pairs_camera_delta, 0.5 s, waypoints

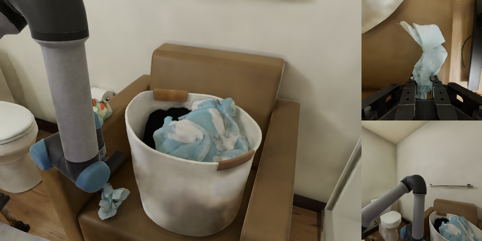R -271 236 888, 0 83 56, -40 51 -76, 16. Camera 467, 0 -83 -56

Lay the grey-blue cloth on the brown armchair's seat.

position x=+3 y=+14 z=+23 rotation rx=-0.2 ry=-0.2 rz=+0.0 grip=-16
